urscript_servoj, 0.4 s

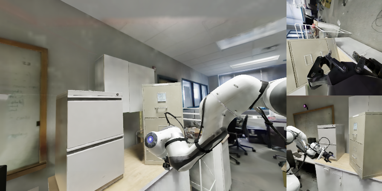R joints -8 -12 19 -140 -61 120 28, 501 -76 224, 28 -76 -59, -21 55 -81, 88. Camera 50 514 591, 77 -64 7, -64 -77 -4
servoj([-0.1432, -0.2101, 0.3361, -2.4380, -1.0724, 2.0885, 0.4878])
rq_move(0)

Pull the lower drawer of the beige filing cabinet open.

servoj([-0.2138, -0.1110, 0.3272, -2.4075, -1.3898, 2.1546, 0.6363])
